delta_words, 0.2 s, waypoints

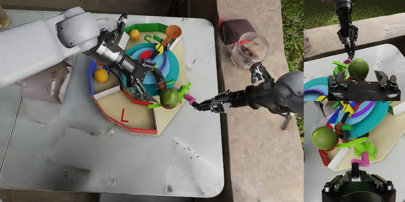R 155 807 299, -75 66 7, 51 50 70, 18. L 26 707 312, 67 70 -22, -31 -1 -95, 72. Camera 896, 0 93 37, 100 0 0

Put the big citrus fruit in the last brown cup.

R right 0 close 18 L left 4 up 4 away 3 tipaway 0 open 1
